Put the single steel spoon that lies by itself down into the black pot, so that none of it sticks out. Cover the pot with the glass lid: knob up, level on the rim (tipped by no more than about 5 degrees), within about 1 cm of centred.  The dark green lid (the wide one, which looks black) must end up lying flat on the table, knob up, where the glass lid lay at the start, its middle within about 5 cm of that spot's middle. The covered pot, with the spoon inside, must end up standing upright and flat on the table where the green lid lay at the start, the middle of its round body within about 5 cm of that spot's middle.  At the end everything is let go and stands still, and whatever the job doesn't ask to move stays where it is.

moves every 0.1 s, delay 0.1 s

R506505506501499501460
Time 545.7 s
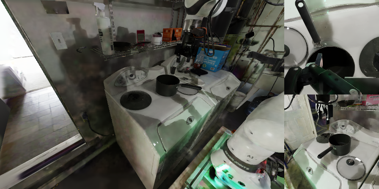C535 R561555413493599486413487452088e610481311

R513509513501497501460
R522515522502495502460
R528520529503493503460
R531523533504492503460
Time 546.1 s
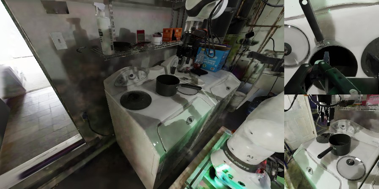C535 R564557416492599487414486450063e610481312

R531524533505490503469
R530523533505489504478
R529522532506488505488
R529521532506488505500
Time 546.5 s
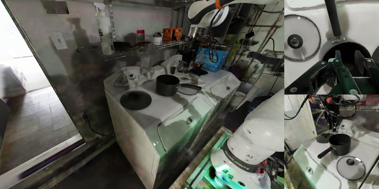C535 R574564425490599490420486442028e609481316

R528521532506488506500
R528521532506487506500
R528522533506487506500
R528522533507486506500
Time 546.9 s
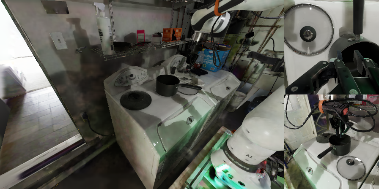C535 R583571434486599494428486432027e608482321

R528521534507486507500
R528520535507486507500
R529519537507486506500
R529519539507485505500
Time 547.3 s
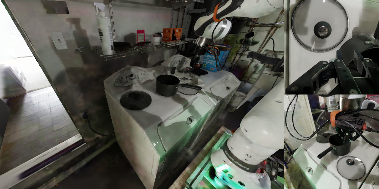C535 R593579443479598498440486421027e606483328

R529519540507485505500
R529520540507486505500
R530520541508486505500
R531520541508486505500
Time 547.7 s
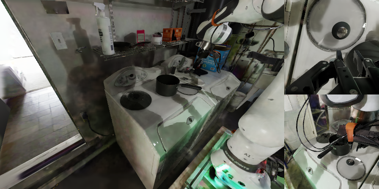C535 R601585452474597501452488413027e605487337

R531520541507487505500
R531520541507487504500
R531520541506487504500
R529520540506488504500
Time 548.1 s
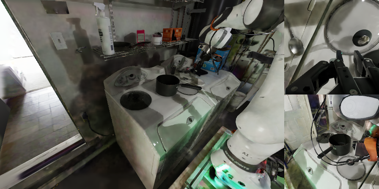C535 R611592462469595504463492407027e604492348

R528520539505488505500
R526518537504489505500
R523516534503491504500
R518512530502492504500
